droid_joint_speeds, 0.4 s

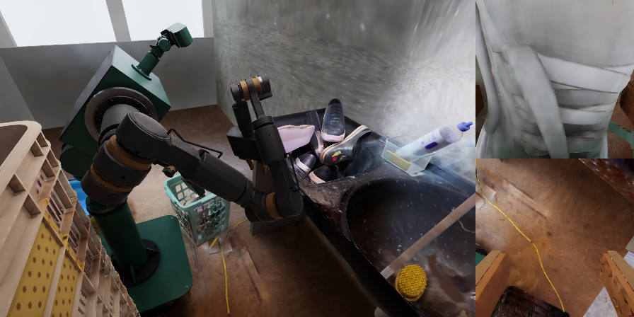R joints 3 83 -144 126 -140 132 43, 364 -249 32, 29 1 -96, 54 -83 15, 43. L joints -102 -99 123 -89 37 44 -63, 250 226 -476, 39 -12 -91, 30 -92 25, 65. Camera 65 -802 499, 31 76 -57, 93 -38 0

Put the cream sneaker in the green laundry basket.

[0.00, 0.00, 0.00, 0.00, 0.00, 0.00, 0.00, 0.40, -0.11, -0.04, -0.12, 0.37, 0.09, -0.26, -0.14, 0.67]
